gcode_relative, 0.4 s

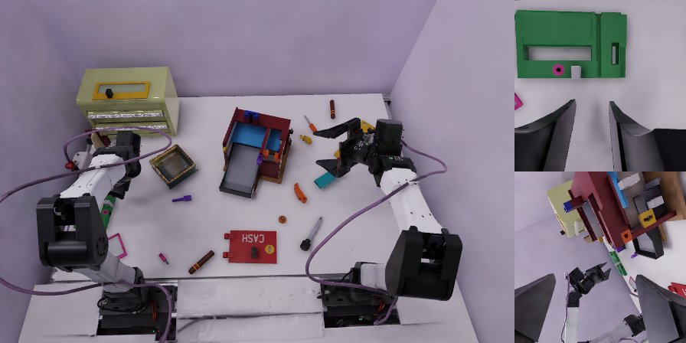R 353 -211 223, 66 58 -49, -48 -18 -86, 87. L 308 405 95, 13 70 -70, 99 -11 8, 36. Camera -156 -6 958, 51 -3 -86, -4 -100 1

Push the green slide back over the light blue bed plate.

T1 G91 G1 X0.0 Y0.0 Z0.0 A0.0 B0.0 C0.0 S86.5
T2 G91 G1 X-0.3 Y1.0 Z-0.9 A-0.1 B0.3 C0.1 S35.5
